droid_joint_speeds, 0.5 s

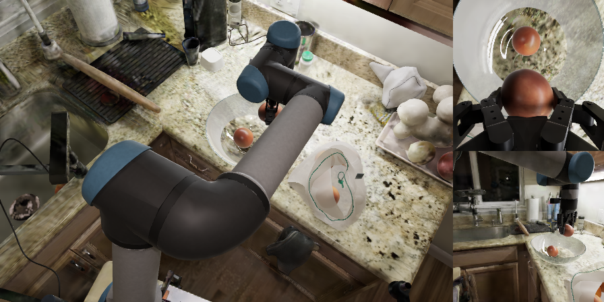R joints -191 -69 84 -105 -90 -111, 647 8 189, 0 0 -100, 99 17 0, 60. Camera 20 -93 1010, 48 18 -86, 36 -93 0

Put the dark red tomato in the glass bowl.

[0.00, 0.18, 0.30, -0.48, 0.00, 0.00, 0.30]
